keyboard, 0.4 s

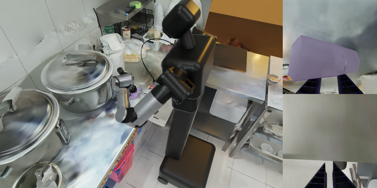R 196 1060 960, -6 99 -9, 45 11 89, 11. L -81 970 938, 10 88 47, -95 -7 32, 29. Camera 995, 0 73 68, 100 0 0

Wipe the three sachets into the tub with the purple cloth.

R> x11 L> d1 r1 x29
